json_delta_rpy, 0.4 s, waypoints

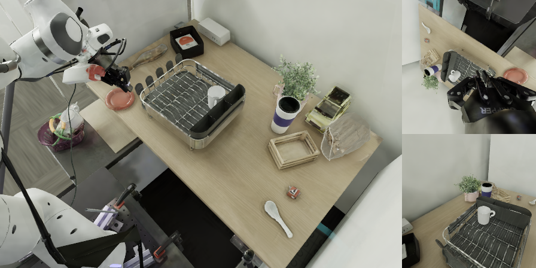R 389 279 501, 29 -31 -90, -41 81 -41, 16. Camera 134 -315 1168, 38 37 -85, 70 -72 0

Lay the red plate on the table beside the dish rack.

{"arm": {"position": {"x": -5.5, "y": 61.7, "z": -74.3}, "rotation": {"roll": -8.4, "pitch": -7.3, "yaw": 28.7}}}
